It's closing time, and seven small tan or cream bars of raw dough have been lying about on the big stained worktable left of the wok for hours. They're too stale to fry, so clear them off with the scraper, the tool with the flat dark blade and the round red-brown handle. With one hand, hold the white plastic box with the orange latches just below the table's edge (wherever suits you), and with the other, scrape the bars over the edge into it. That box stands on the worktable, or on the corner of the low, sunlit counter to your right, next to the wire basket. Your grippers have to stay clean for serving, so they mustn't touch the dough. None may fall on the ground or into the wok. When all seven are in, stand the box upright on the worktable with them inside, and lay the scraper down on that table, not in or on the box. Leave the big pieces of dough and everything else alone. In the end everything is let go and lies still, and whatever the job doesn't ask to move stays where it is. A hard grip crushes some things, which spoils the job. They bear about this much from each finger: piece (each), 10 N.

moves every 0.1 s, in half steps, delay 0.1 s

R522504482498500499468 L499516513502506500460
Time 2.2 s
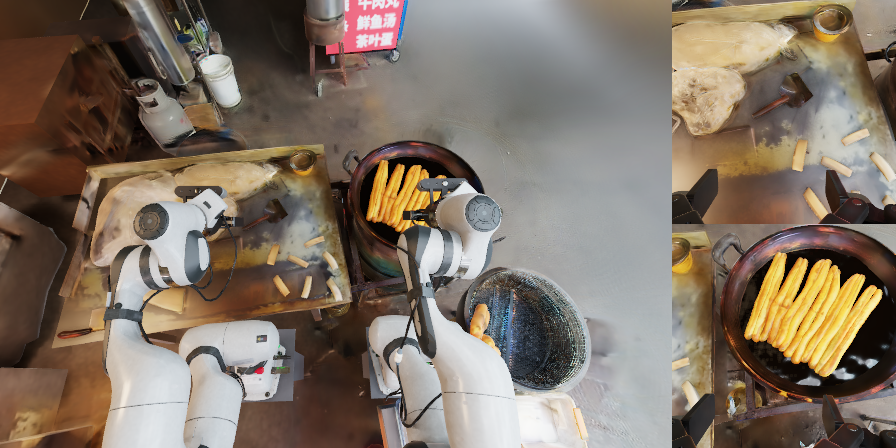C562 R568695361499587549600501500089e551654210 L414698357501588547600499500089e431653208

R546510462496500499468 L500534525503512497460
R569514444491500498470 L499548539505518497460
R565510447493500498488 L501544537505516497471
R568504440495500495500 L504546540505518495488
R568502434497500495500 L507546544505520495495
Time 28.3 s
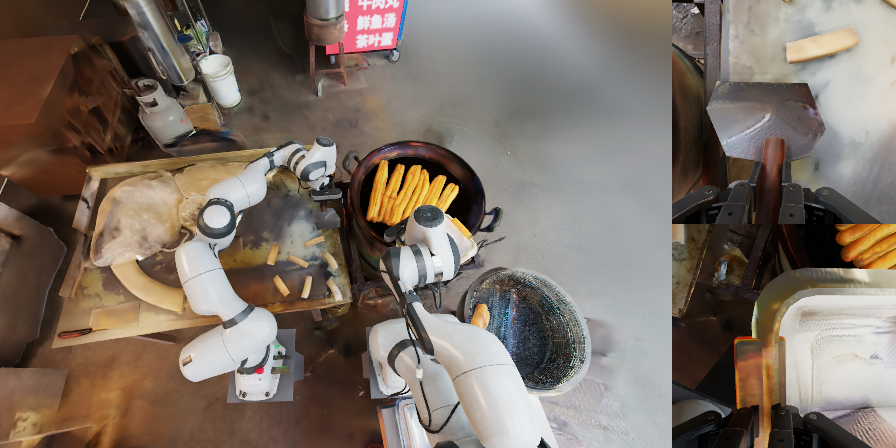C562 R563735334512599502586488550011e565651214 L486785424494599484401492486020e410693348

R414482519509476502490 Le494514501
R405484517511472501490
R421480515511476501490
R420482509509474502490 L500504500
R417484504509472504490
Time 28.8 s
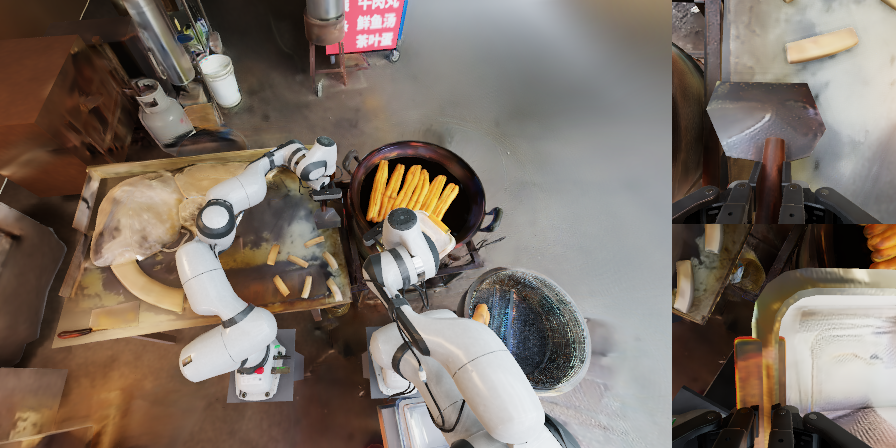C562 R549737335512599504579488560011e572648218 L486785424494599484401491486020e410694348

R405486501509468504490
R420484503509472504490
R419484495509472504490
R415486490509470504490 Le494510499
R405488484509468504490 Le494510499
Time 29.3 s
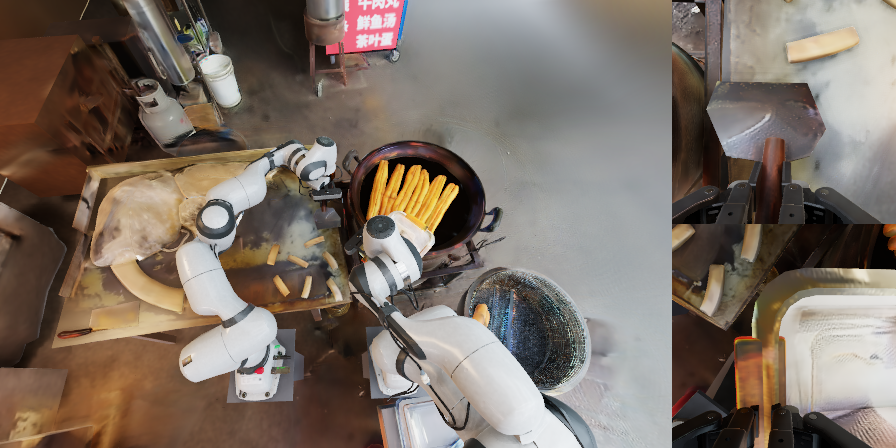C562 R537740333511599505571488570011e577647222 L486785424494599484401492486020e410694348

R421486489509474504490
R420488483507472504490 L501504498
R417490479508470506490 L500504498
R409494473508468506490
R423490480508472506490
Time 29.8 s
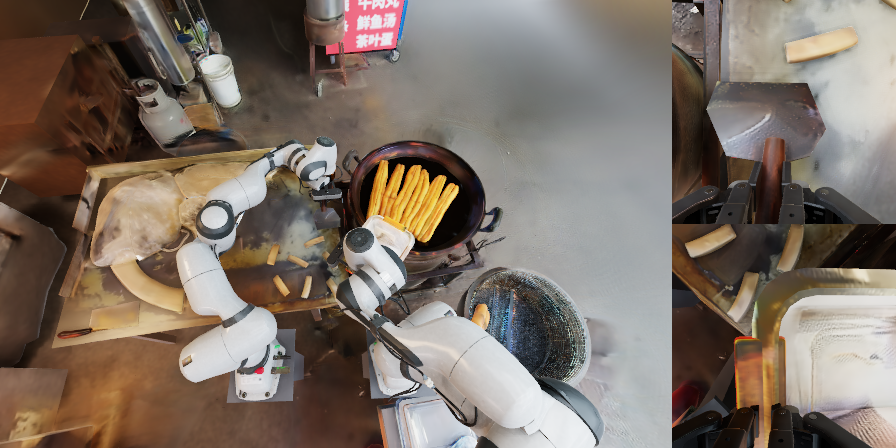C562 R522744327510599507558488580011e582645227 L486785424494599484401491486020e410696348

R423492474508472506490
R422494466506470507490
R416496459506466507490
R428492466506470507490
R429494462506470507490
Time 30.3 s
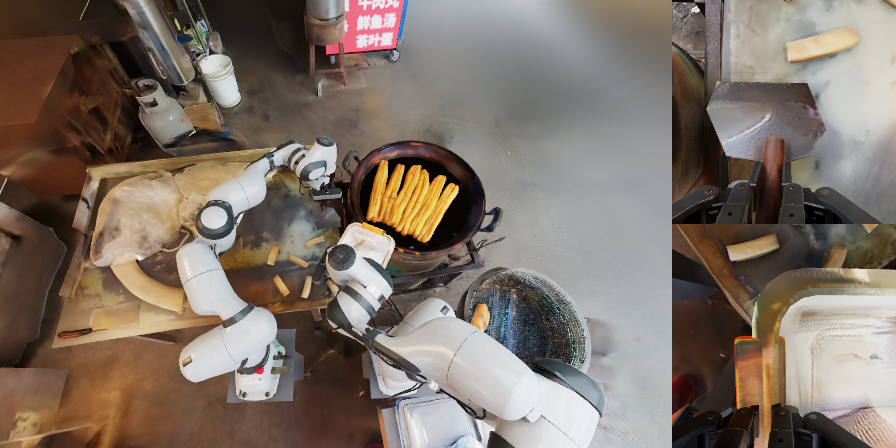C562 R511748319509599509545488589011e586642233 L486785424494599484401492486020e410696348

R427498456506468509490
R423502447506464509490
R434498457506470509490
R436498450506470509490
R437500445504468509490
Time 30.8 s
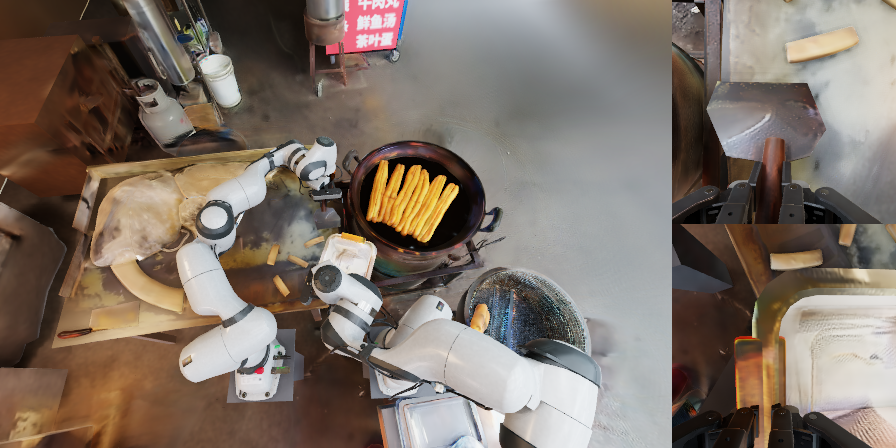C562 R502753309507599510530488595011e587640238 L486785424494599484401492486020e410696348

R433506438506464509490
R445502454506466509490
R452502454508464508490
R459500459508464508490
R460494464511464510490
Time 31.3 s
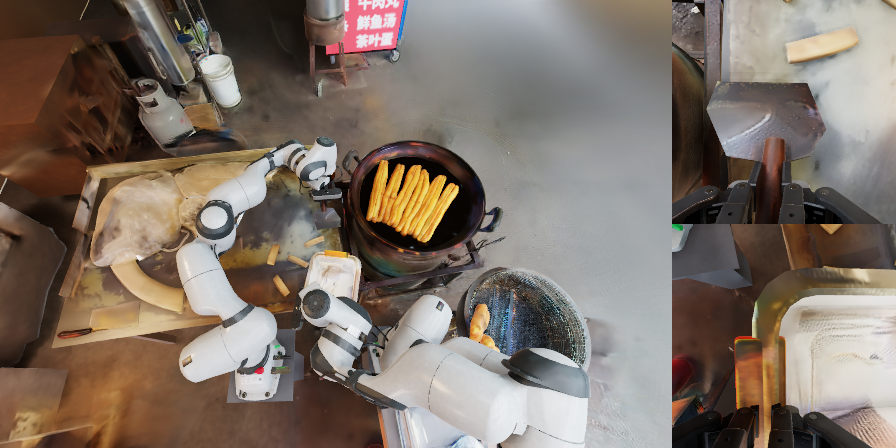C562 R494760294506599508516491598011e583641233 L486785424494599484401492486020e410696348

R460484471511464512490
R463476474511470512490
R468472479511476510490e543548465
R472470480508480508490e541542473
R472472480506482509490
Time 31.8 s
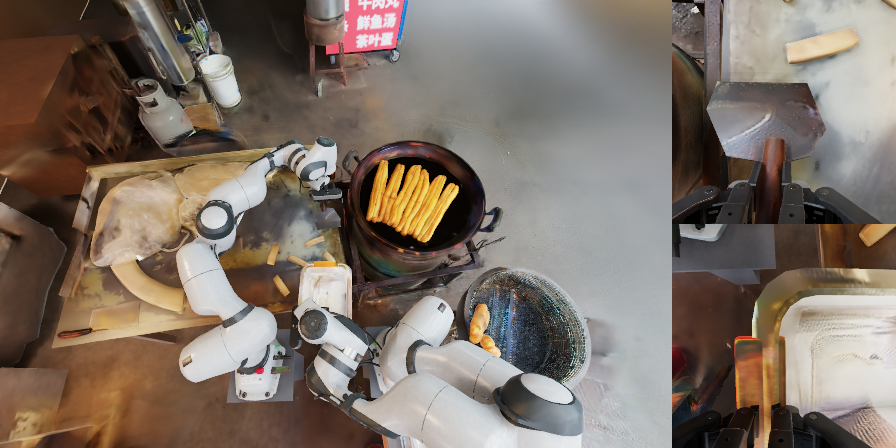C562 R492765286505599511503489599011e581645225 L486785424494599484401491486020e410696348

R472472480504484509490
R473472482504486509490
R475472483504488509490
R475474483506488509490e534542471
R475474483506488509490e534544469
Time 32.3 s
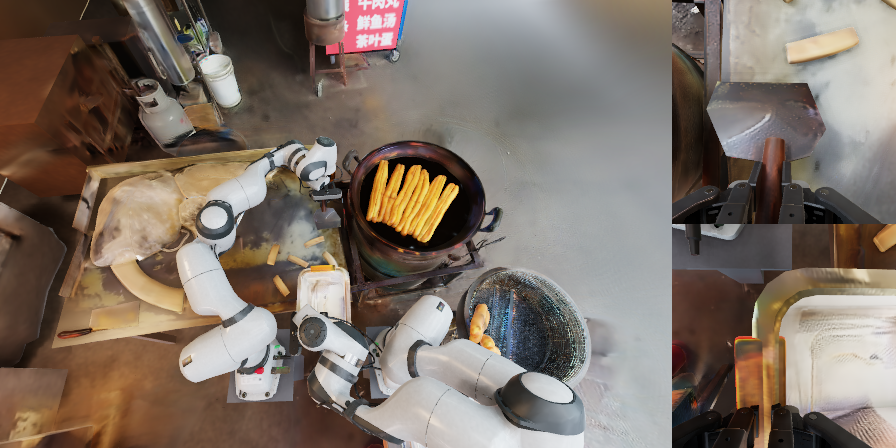C562 R491766282505599511500489599011e583646226 L486785424494599484401491486020e410696348

R477472489506490509490
R474468496506490509490
R475464500504490509490
R473464500504492509490
R474464502504492509490
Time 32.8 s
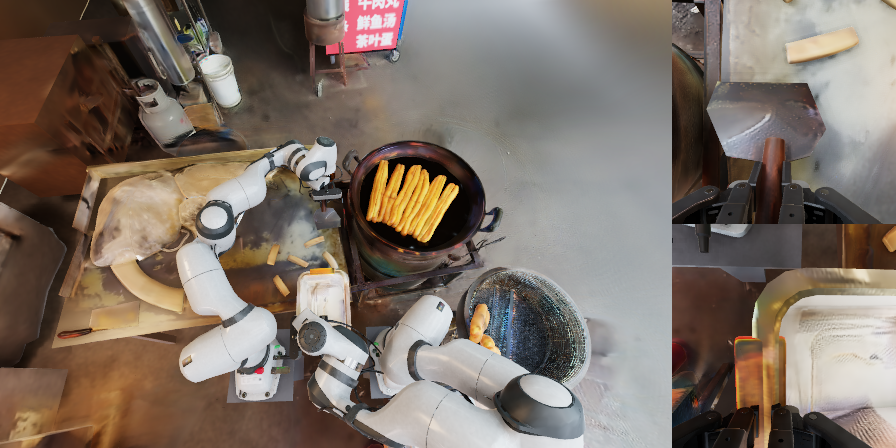C562 R491767280506599511499489599011e583647225 L486785424494599484401491486020e409696348

R474464502505492511490
R477464506507492511490
R480468509506492509490
R486474512506494509490
R489482513506496507490
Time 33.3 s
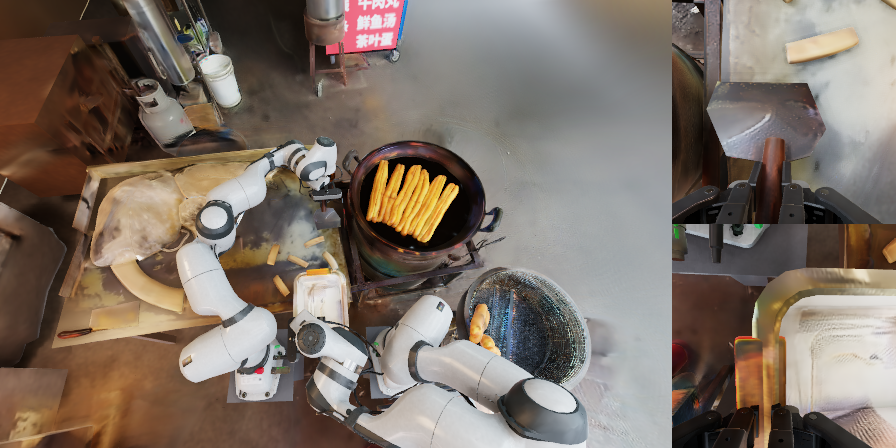C562 R489764279503599511496489599011e585649224 L486785424494599484401491486020e409696348

R494490510503498505490
R499498506
R502504501
R506508501
R506508501
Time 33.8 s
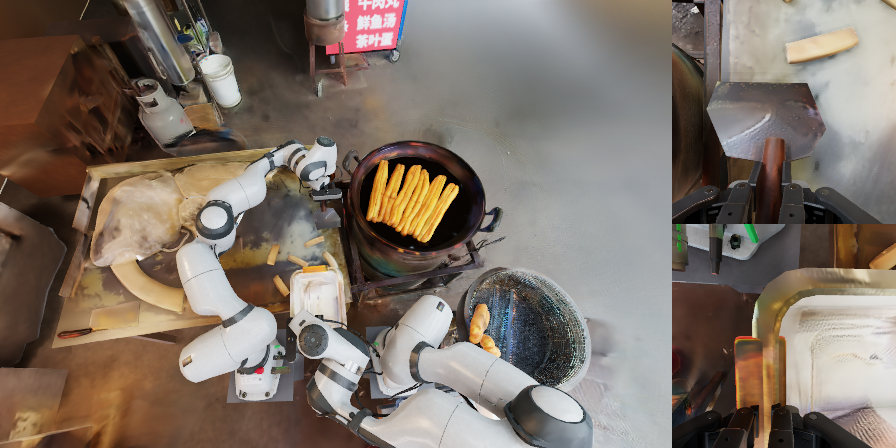C562 R488761281500599514495486599011e588652222 L486785424494599484401491486020e409696348

R504506501
R502506501
R500504502
R500504502
R500504502
R500504502
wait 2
R502504500
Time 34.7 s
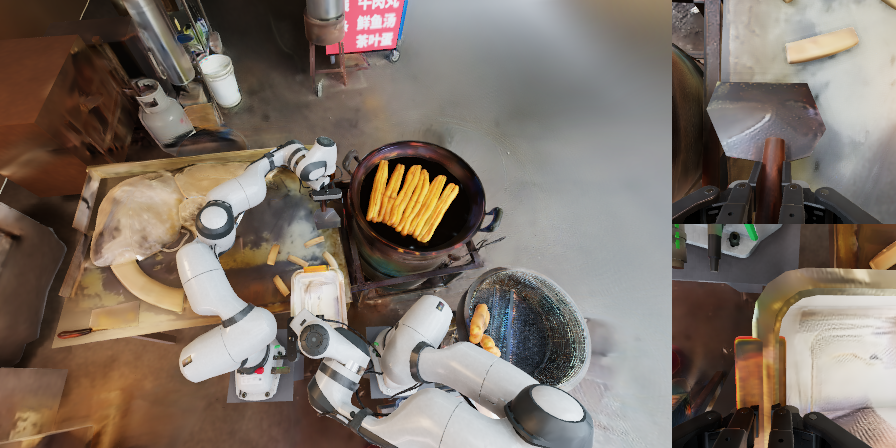C562 R488762281500599514495486599011e588652222 L486785424494599484401491486020e409696348

R501504498
R501504498
R500504498
hold
hold
hold
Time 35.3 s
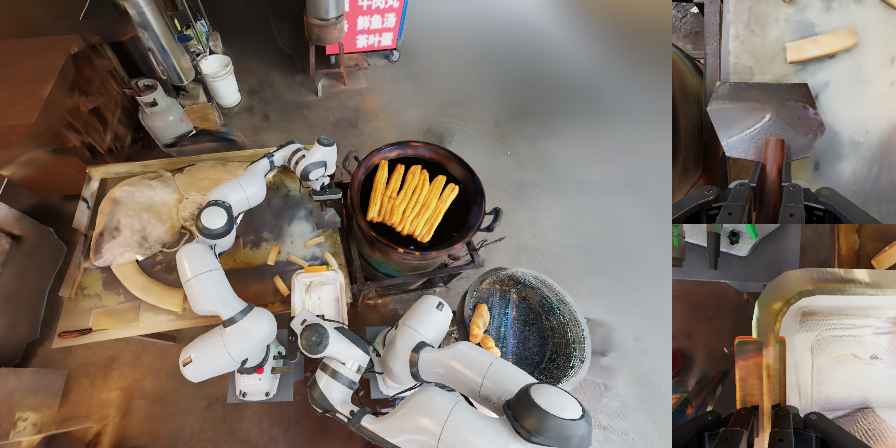C562 R488762281500599513495487599011e588651222 L486785424494599484401491486020e409696348

hold
R498496500
R498496500
R502506473501498498490
R505518445501494496490
R505520437501494496490
R513528420503494495490
R520530413503496495490e544520512
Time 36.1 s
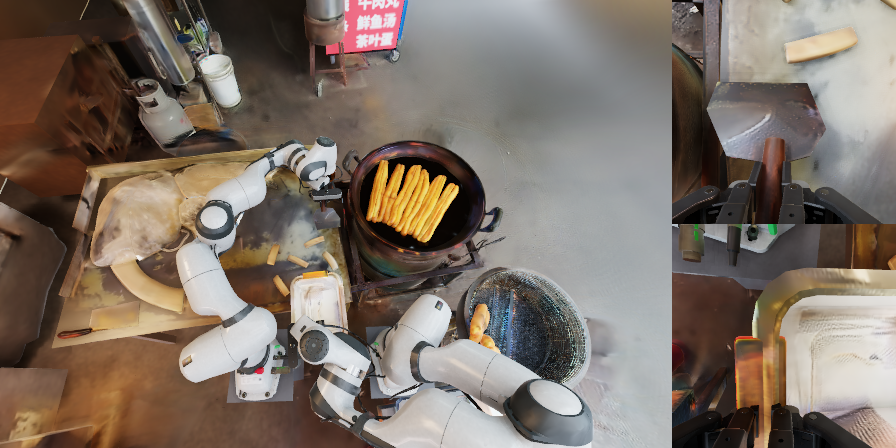C562 R489765275501599512491488599011e589651224 L486785424493599484401491486020e409696348

R519524427503498495490e538522505
R523524426505498495490
R525524424505498495490
R521518433
R522526429503498495490
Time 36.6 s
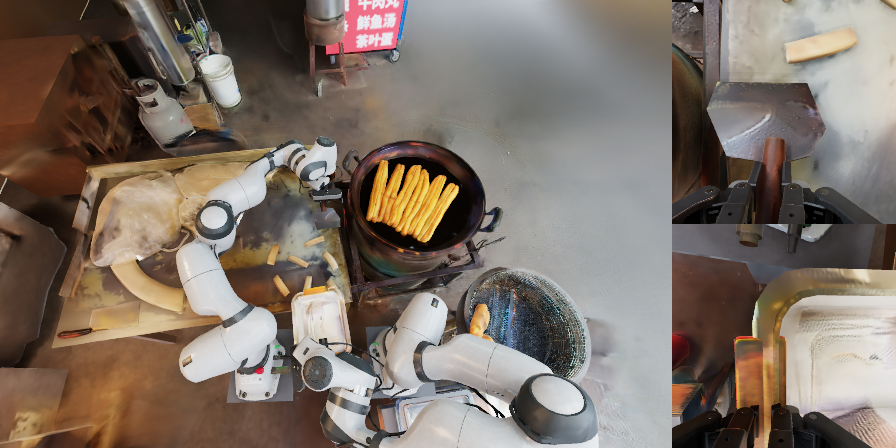C562 R492770263503599513486487598011e595652227 L486785424493599484401491486020e409696348

R521532425
R518540430500500498490e506506501
R513544437500502502490e501504498
R506548451501502506490
R505550460501504506490
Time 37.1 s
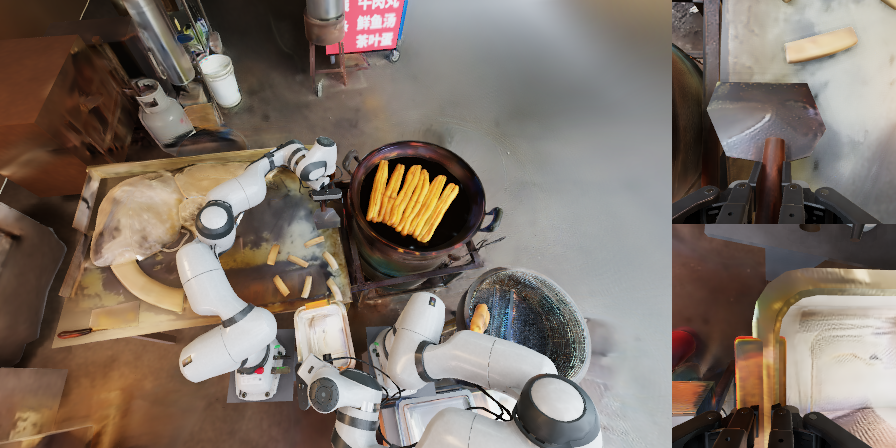C562 R496776252502599513484488598011e598653228 L486785424493599484401491486020e409696348

R506566468501504504490
R509580471
R510596481e395478443
R508602484499506496490e379490427
R504606483497504495490
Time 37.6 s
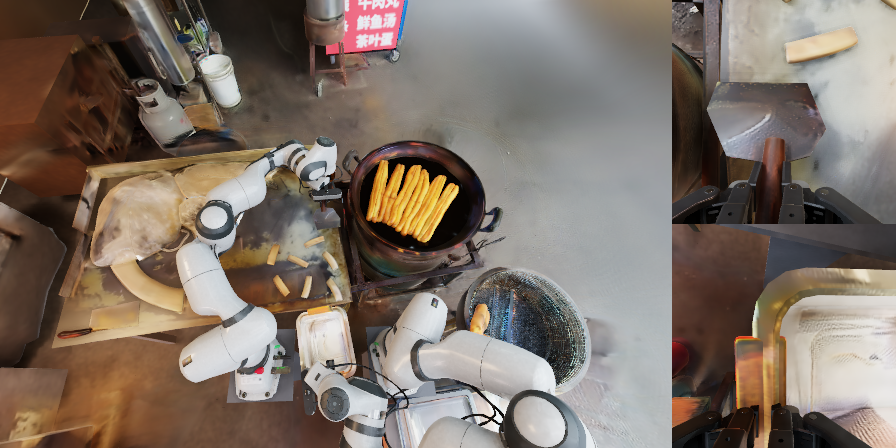C562 R497788249497599515485485598011e591652224 L486785424493599484401491486020e409696348

R500604484495502495490
R500604482495500495490
R499604486
R498606490
R494608499
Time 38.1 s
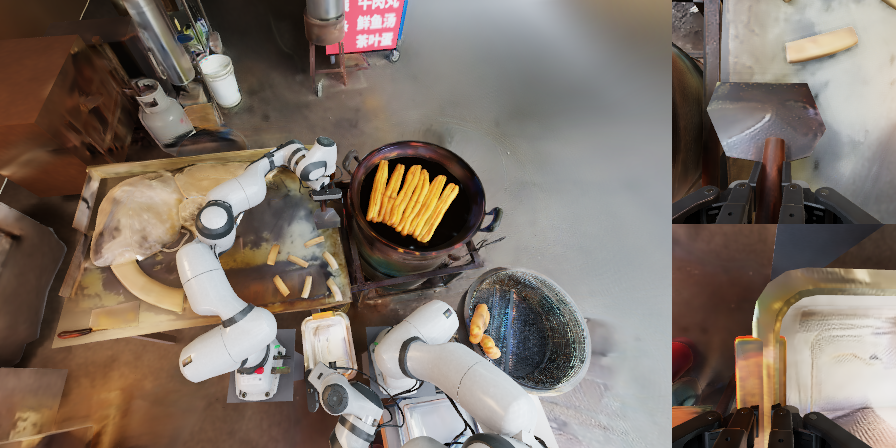C562 R499806247499599511487489598011e574657211 L486785424494599485401491486020e409696348

R492614508506498501490
R496618516506498501490
R495606538506498499490
R496594559506498499490
R496566575
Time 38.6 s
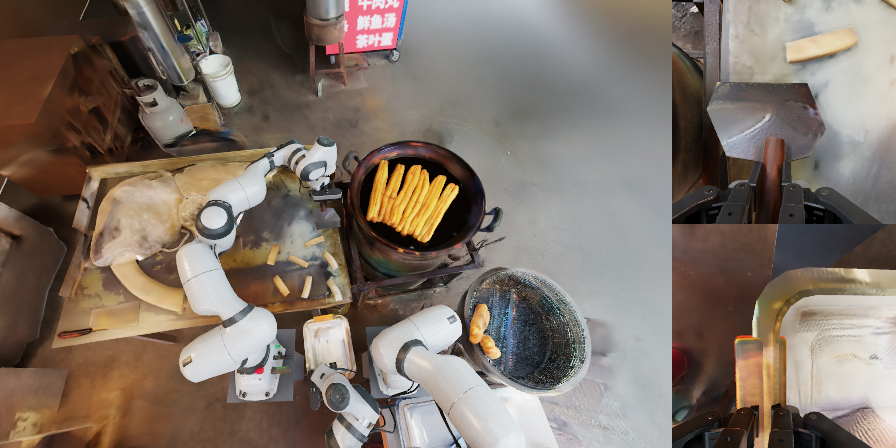C562 R498822249497599512486488598011e571674199 L486785424494599485401491486020e409696348

R496546577
R500530566
R512522549
R522520538497502495490
R530516530496500493490
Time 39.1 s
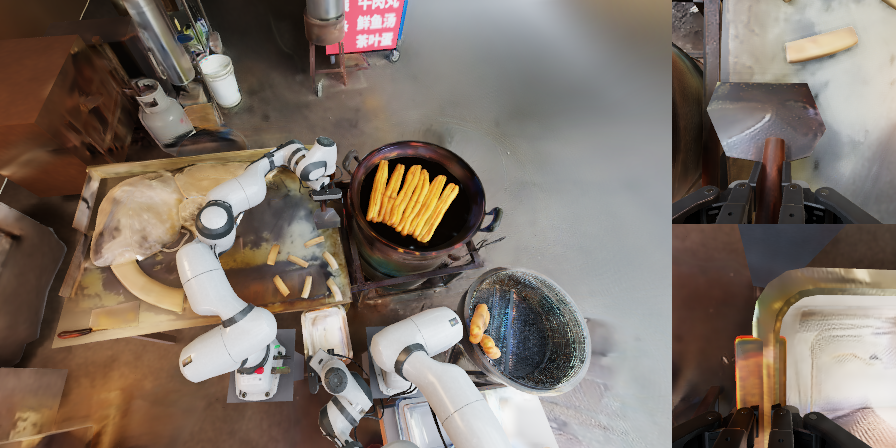C562 R496827261495599515486485598011e568687194 L486785424494599485401491486020e409696348

R533514525496500493490
R534514522497500495490
R534514520497502495490
R536514520499502494490e495508497
R538514520499502494490e495508497
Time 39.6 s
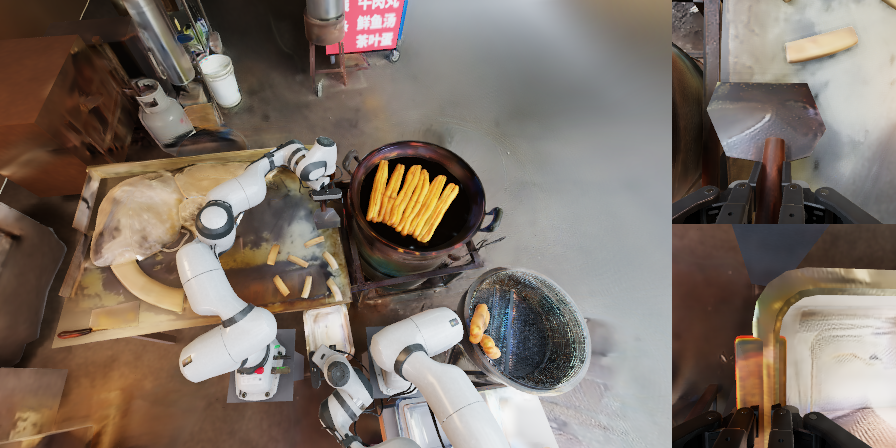C562 R498828264495599514486485598011e568688194 L486785424494599485401491486020e409696348

R535512518499500494490
R531510515497500495490
R526510512497502495490
R523510509497502495490
R522510507497502495490
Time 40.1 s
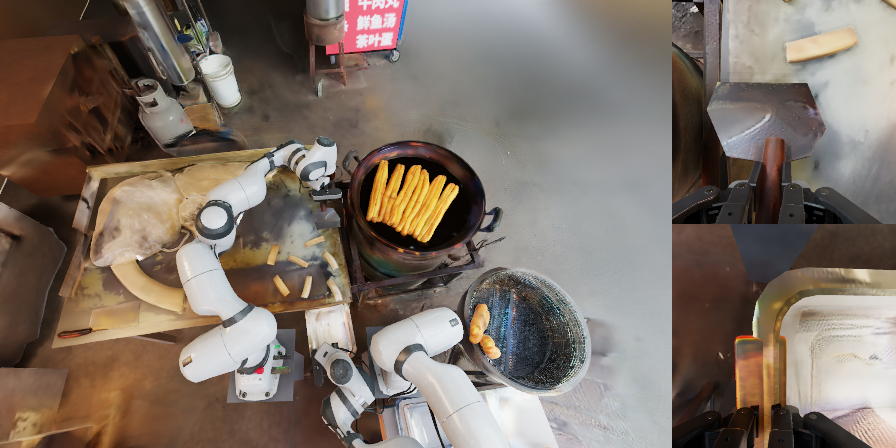C562 R500828266496599514485485598011e568689194 L486785424494599485401491486020e409696348

R522510505497502495490
R522510505497502495490
R520510505497502495490
R513506503
R505504503
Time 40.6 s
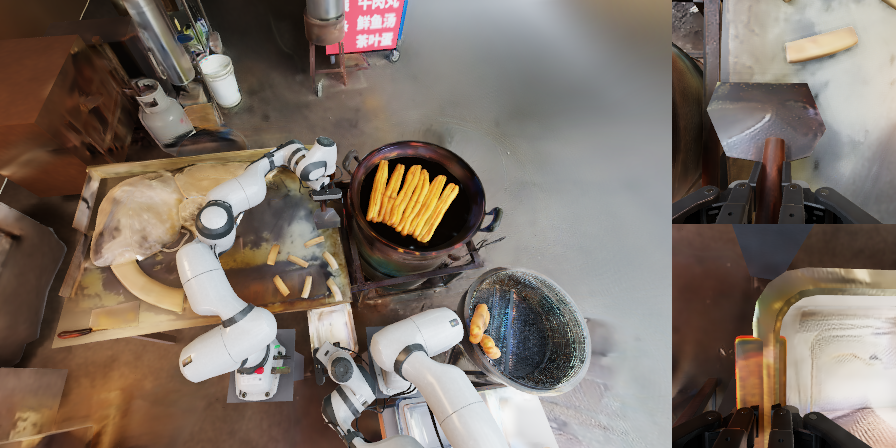C562 R502829267498599513486486598011e567689194 L486785424494599485401491486020e409696348

hold
hold
hold
hold
L499508504505504497490
L499514506509508496490
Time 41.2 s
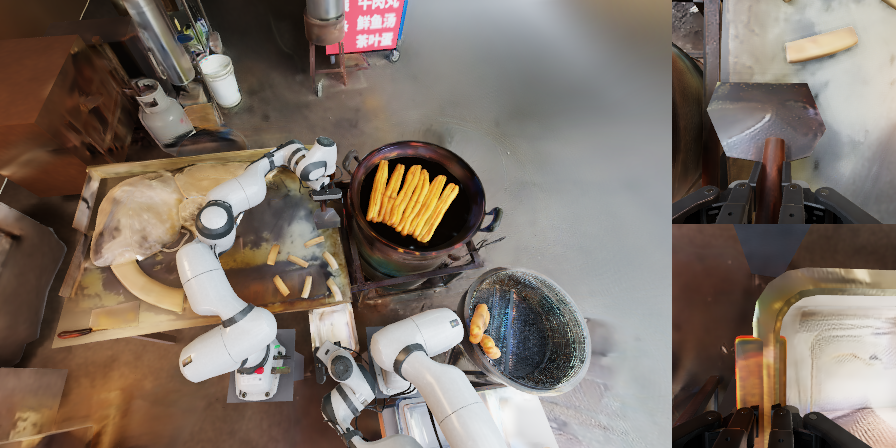C562 R503829267498599513486487598011e566689194 L486785424494599485401491486020e409696348

L499520504507508496490
L494522501506508499490
L492520502506508501490
L495518503506508501490
L498514500504508501490
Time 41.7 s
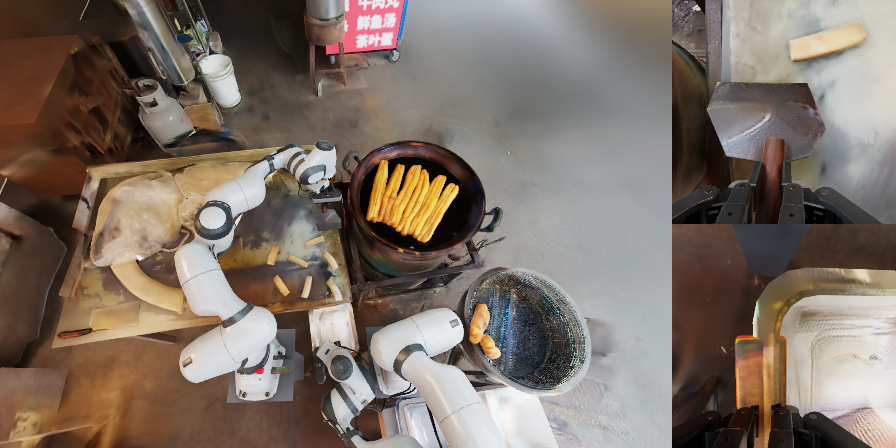C562 R503829267498599513486487598011e566689194 L487788424496599486401494487020e408696348

L499512496504510501490
L502512491504510501490
L503512487504512501490
L503512481504514501490
L504510474504514501490
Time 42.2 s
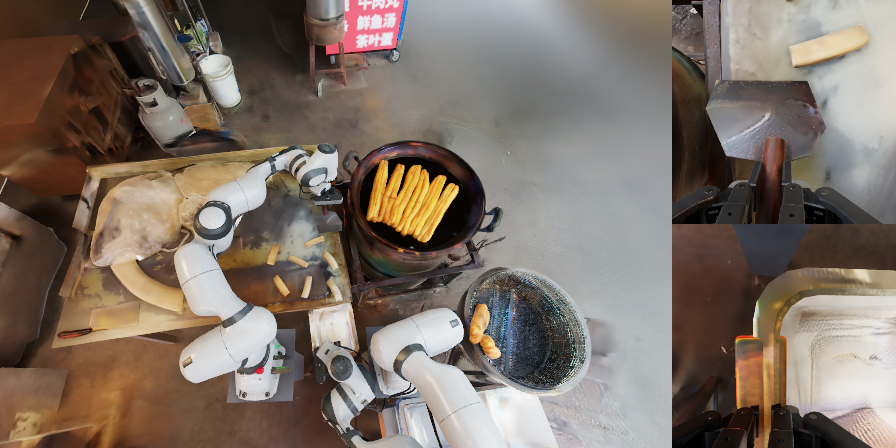C562 R503829267498599513486487598011e566689194 L488789421495599487401494490020e407696348

L506508466504516501490
L506506459504516501490
L506502449506516501490
L505498443506516501490
L503496437506512501490
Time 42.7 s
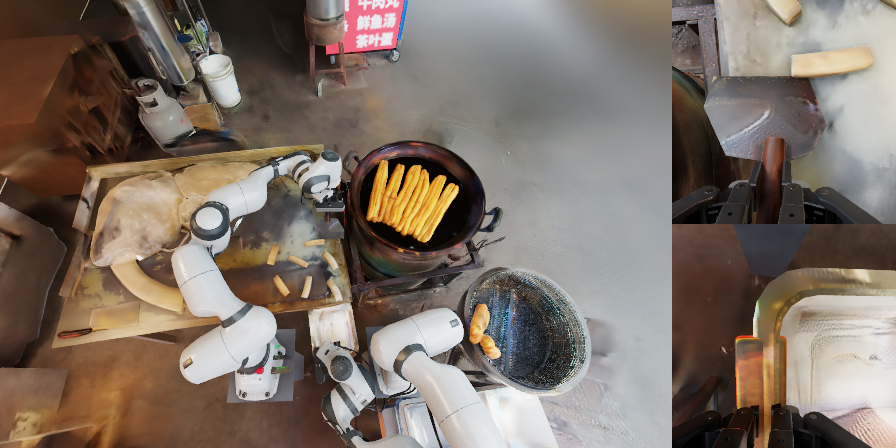C562 R503829267498599513486487598011e567689194 L491791413494599486400494498020e405696347

L501494438506510501490
L499494438507508502490
L497492439509508502490
L495492439509508502490
L495490439508506500490
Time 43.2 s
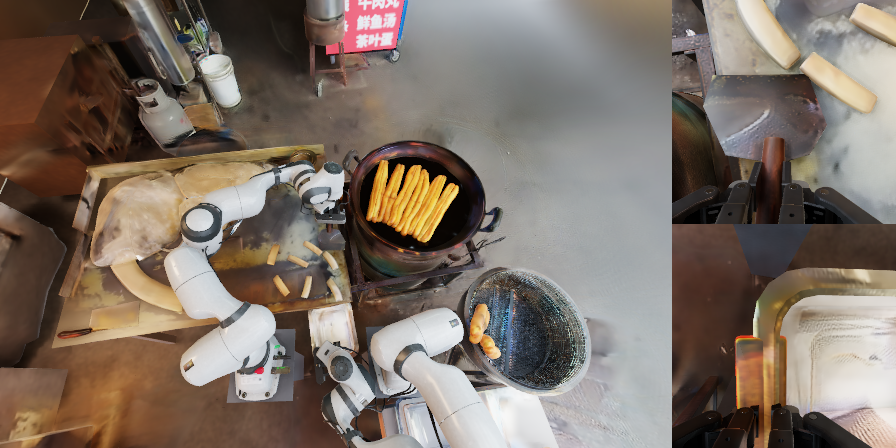C562 R503829267498599513486487598011e567689194 L493792399494599486400494503020e400694345

L493490440508506500490
L491490440508504500490
L491488440509504502490
L491488440509504502490
L492488442509504502490
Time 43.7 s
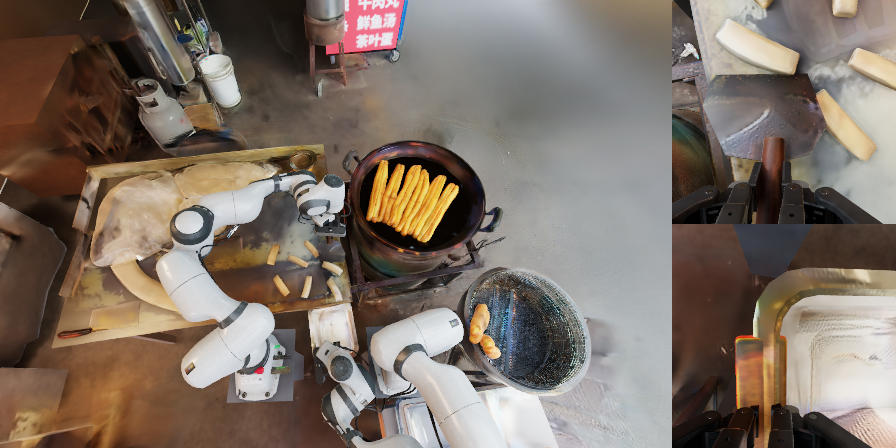C562 R502829267498599513486487598011e567689194 L493792385493599486400494506020e394692342

L490488445510502500490
L489488447510502500490
L489488445510502500490
L487488446508502500490
L489486445510502500490
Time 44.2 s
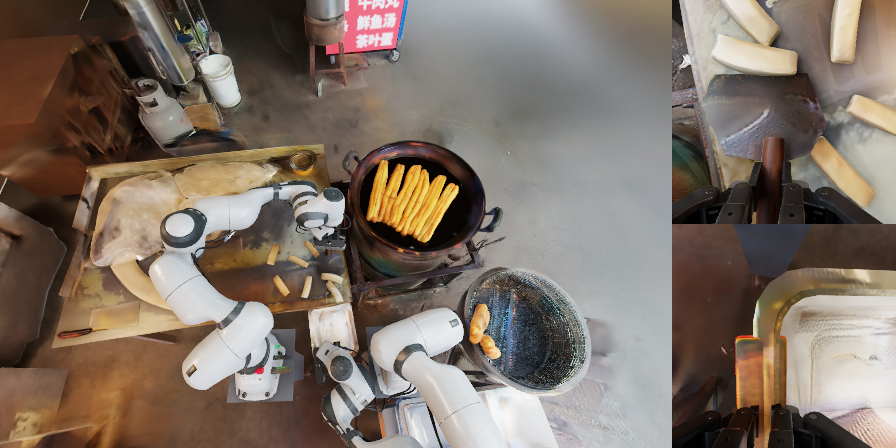C562 R502829267498599513486487598011e567689194 L492792371493599486400494506020e389691339

L489486447510502500490
L490486449510502500490
L488486450510500500490
L488488450510500500490
L486488450510500500490
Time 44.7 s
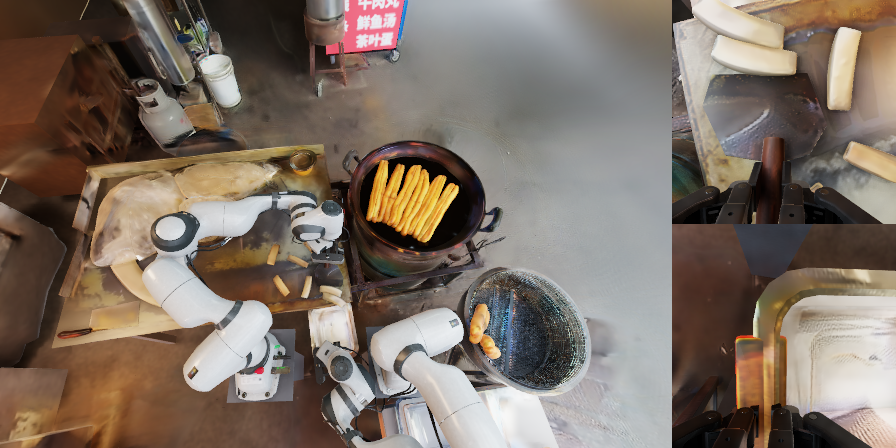C562 R502829267498599513486487598011e567689194 L490792358493599485400494506020e385689336

L486488450510502500490
L486488450510502500490
L486488450510500500490
L486488452512500499490
L488488451512500499490
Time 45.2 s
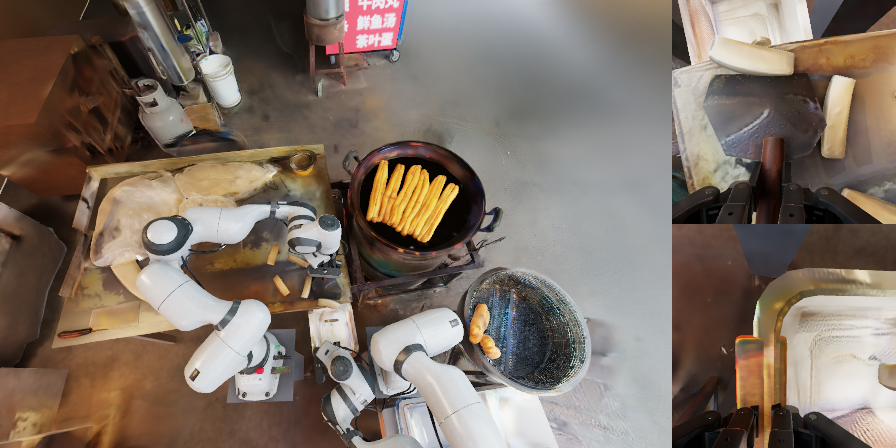C562 R503829267498599513486487598011e567689194 L488792344492599485400493506020e381688333

L487488454512500499490
L487488456512500497490
L487488456512500497490
L487488456512500497490
L490486467512500497490
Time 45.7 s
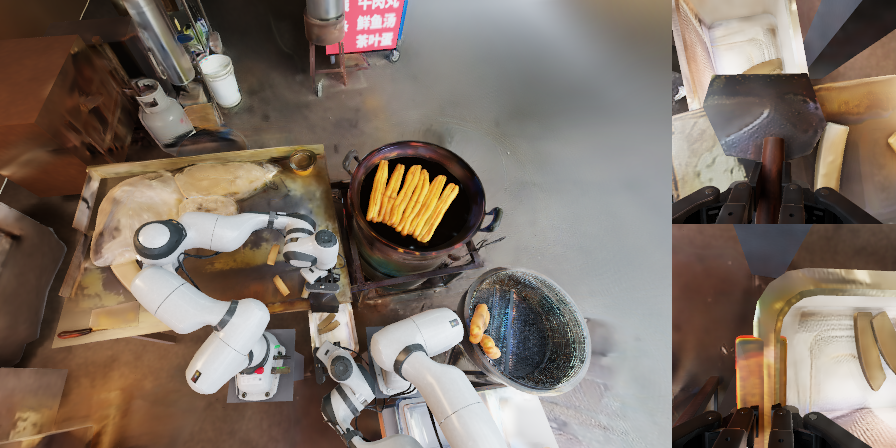C562 R503829267498599513486487598012e567689194 L486791330492599485400493505020e377687330

L493484481512500497490
L492456502512500497490
L492430518512500497490
L469430524510484498490
L444444522506468501490
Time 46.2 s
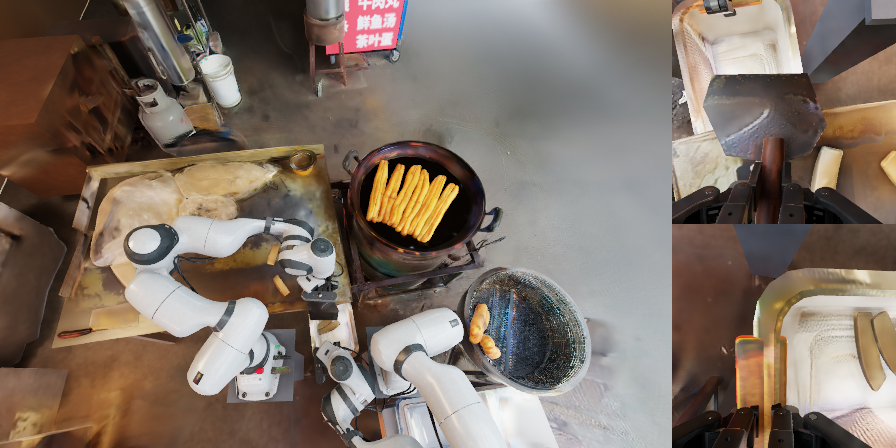C562 R503829267498599513486487598012e567689194 L485787324495599486400495504020e373685325

L418468518504456501490
L406482511502450500490
L405486507500448498490
L411484506500446498490
L418484508501446496490
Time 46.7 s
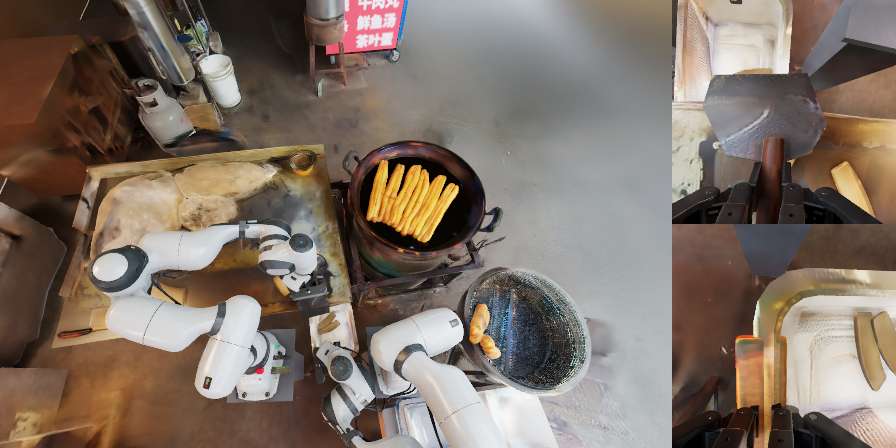C562 R503829267498599513486487598011e567689194 L470783325497599486403494476020e360683306

L424482508503446495490
L426482510503446495490
L427482512502446493490
L427482514502446493490
L426482518502446493490
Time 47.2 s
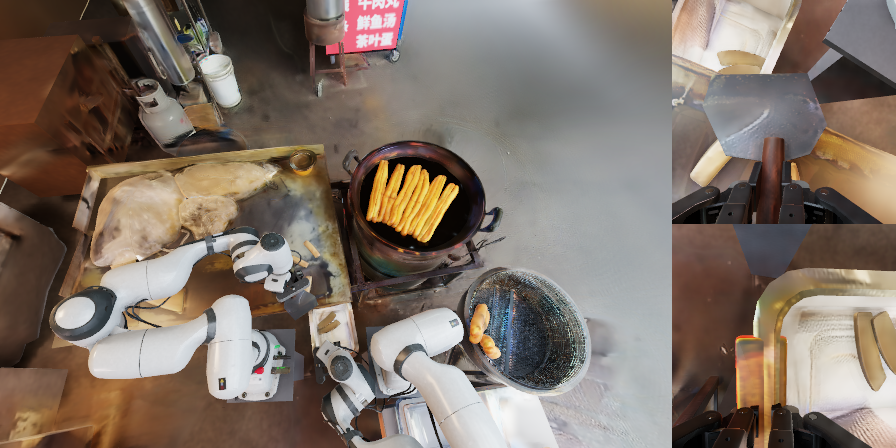C562 R503829267498599513486487598011e567689194 L453783324502599484417493445020e352682278

L425480523502446493490
L427480528504446493490
L425480531504446493490
L425480529504446493490
L423480523504446493490
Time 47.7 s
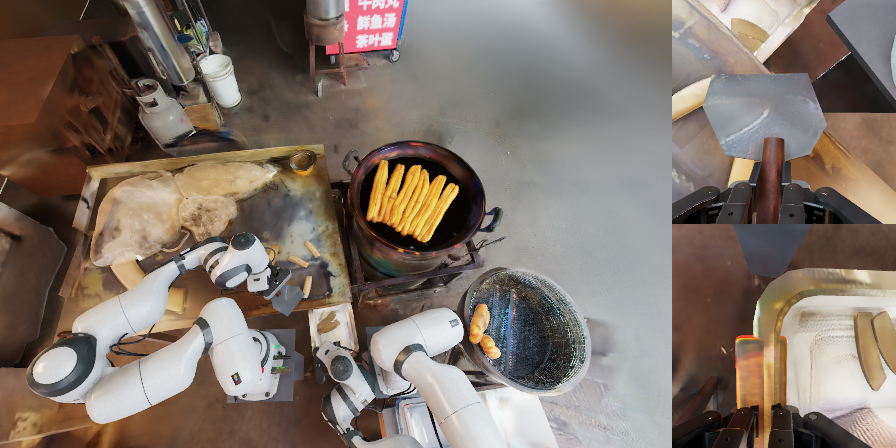C562 R503829267498599513486487598011e567689194 L437782326509598485440493420020e354682250

L423478521505446495490
L423478515505446495490
L423478513505446495490
L424478508505446495490
L423478507507444494490
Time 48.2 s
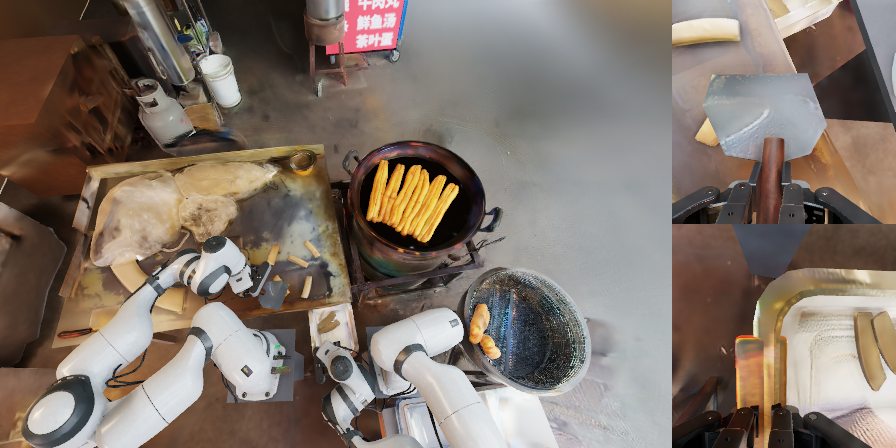C562 R503829267498599513486487598011e567689194 L422782325515598487470492405020e363682229

L422478511507444494490
L421478515507446494490
L444478522507462494490
L445482526507464496490
L450486531507466496490
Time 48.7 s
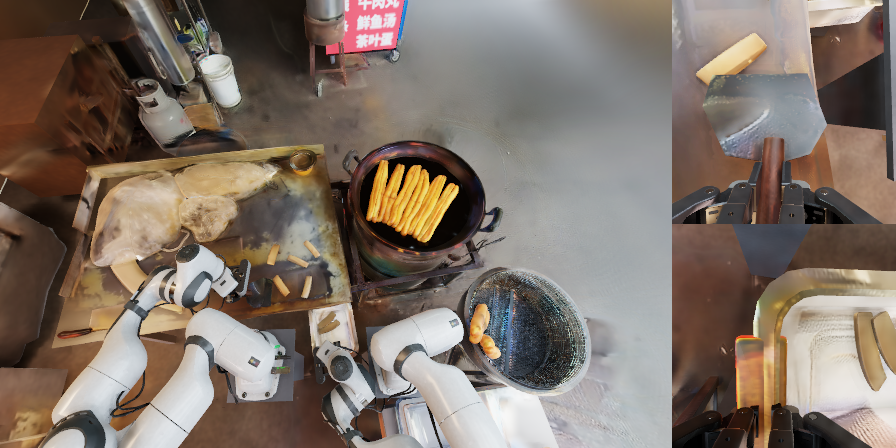C562 R503829267498599513486487598011e567689194 L408782322519598492501491400020e374682214

L450488531507466496490
L462498528507476496490
L471506526507486496490
L480510526507492496490e490548492
L480512526508496500490e486546495
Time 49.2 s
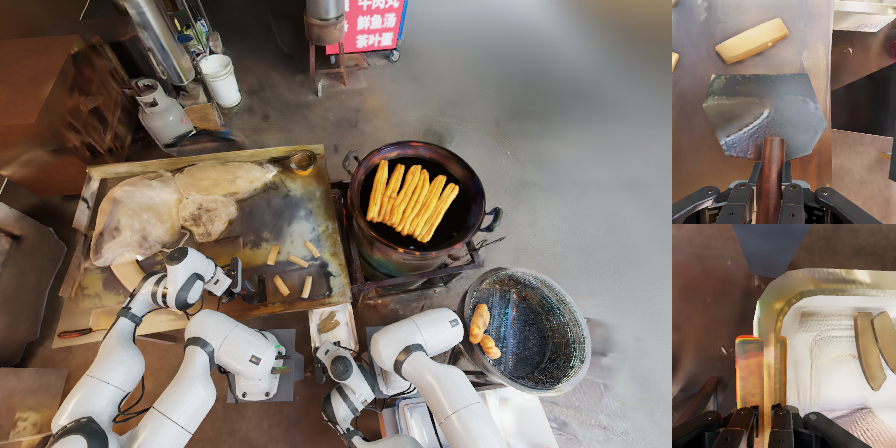C562 R503829267498599513486487598011e567689194 L404783323522597494516490402020e377683212

L478512528509498502490
L479512530509498502490
L479512532509500502490
L478508534509500504490
L480504534509500504490
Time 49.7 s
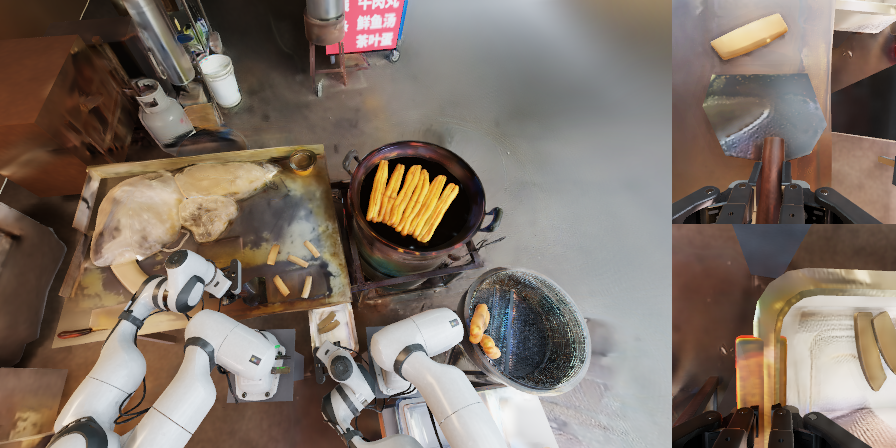C562 R503829267498599513486487598011e567689194 L403786322523597494517490402020e377684212

L480498534509500504490
L480496534509500504490
L480496534507500504490
L480496534507500504490
L485496531507500502490
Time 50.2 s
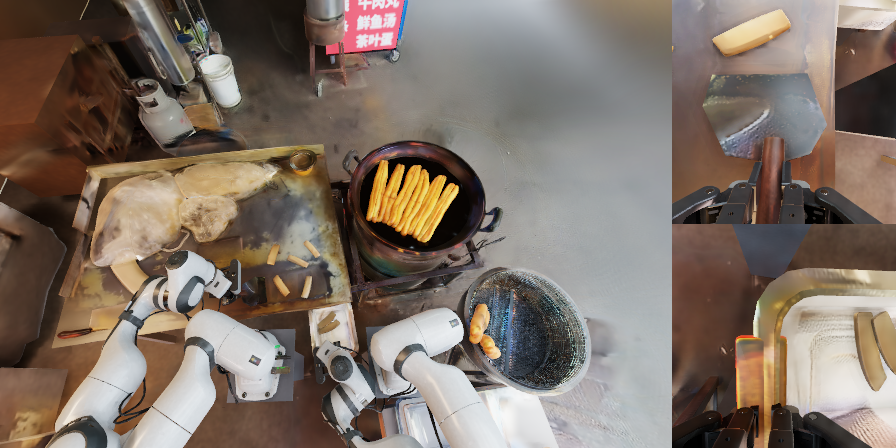C562 R503829267498599513486487598011e567689194 L402787323522597495518491402020e376685212

L491496523
L497498511
hold
L501500494
L500500492
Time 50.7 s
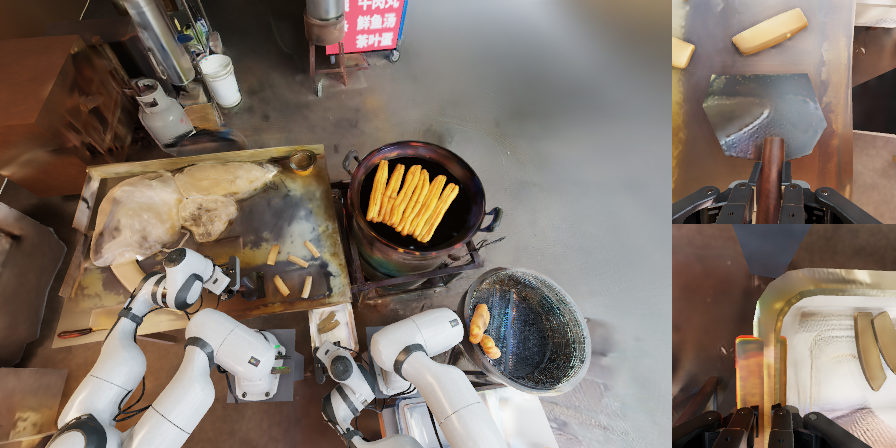C562 R503829267498599513486487598011e567689194 L401786327522598499518495402020e374689213

L498500492
L498500492
L499500494
L499500494
L499500494
L499500494
L499500496
L499500496
L501500496
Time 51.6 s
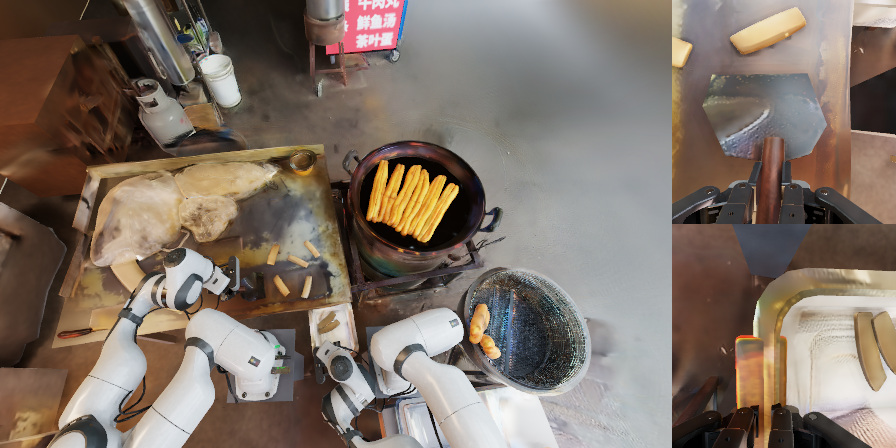C562 R503829267498599513486487598011e567689194 L401786326522598498518494402020e374690212

L501500496
hold
hold
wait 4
L501502498499500506490
L505504497499498511490
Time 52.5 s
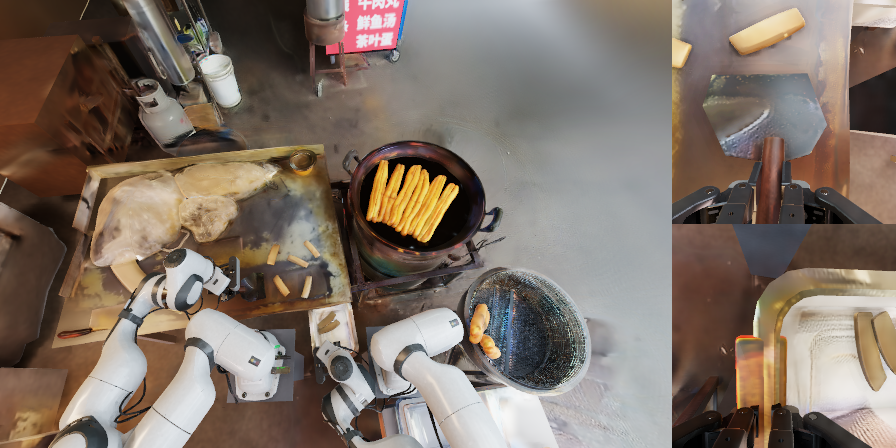C562 R503829267498599513486487598011e567689194 L401786326521598498518494402020e374689212

L509506496498496515490
L513508495496494517490
L509514496497494513490
L506522499498496509490
L505524503
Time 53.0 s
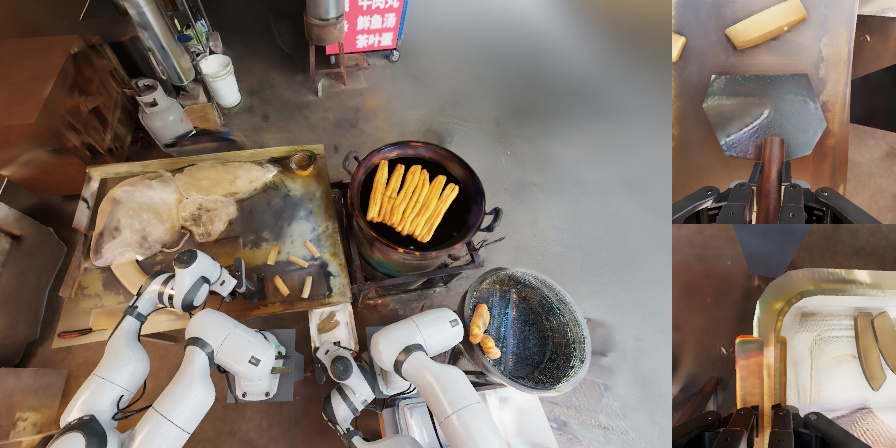C562 R503829267498599513486487598011e567689194 L402787325513599498520495402020e374688212

L506528509
L511526512500500498490
L512524516
L513520518
L511518520500500498490
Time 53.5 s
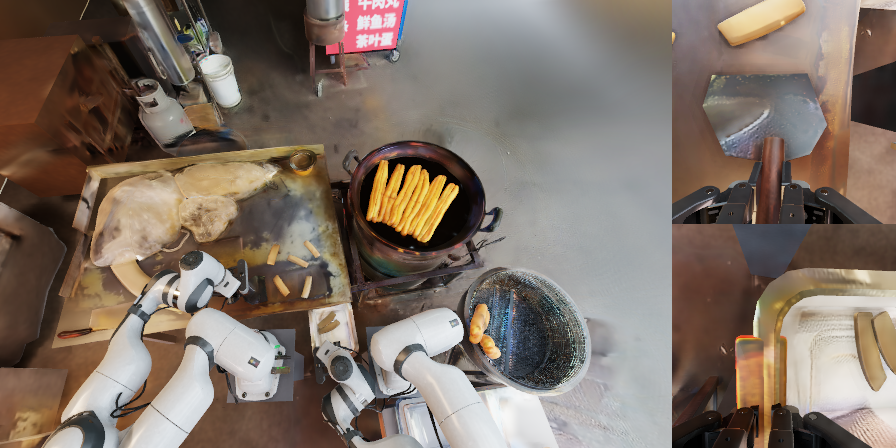C562 R503829267498599513486487598011e567689194 L403790324511599497520495402020e373688214

L514516523500502498490
L517516527
L524516531500504498490
L529514534500506498490
L538514538500508498490
